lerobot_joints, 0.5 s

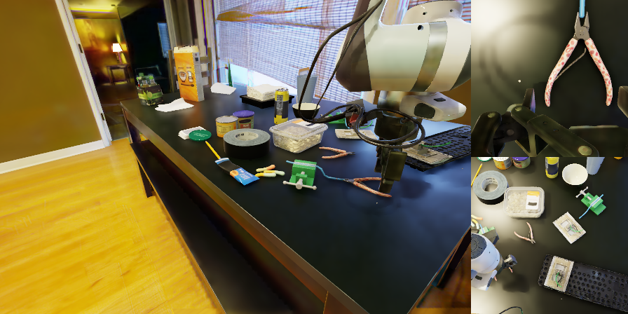R joints 19 21 -7 -157 78 177 87, 314 -18 21, 0 2 -100, 46 -89 -2, 87. Camera 165 514 327, 71 -54 -45, -62 -78 -5
{"j1.pos": 19.3, "j2.pos": 21.1, "j3.pos": -7.4, "j4.pos": -157.4, "j5.pos": 77.8, "j6.pos": 177.1, "j7.pos": 87.3, "grip.pos": 98}

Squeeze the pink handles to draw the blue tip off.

{"j1.pos": 17.1, "j2.pos": 25.0, "j3.pos": -4.7, "j4.pos": -154.2, "j5.pos": 84.4, "j6.pos": 178.9, "j7.pos": 82.2, "grip.pos": 99}
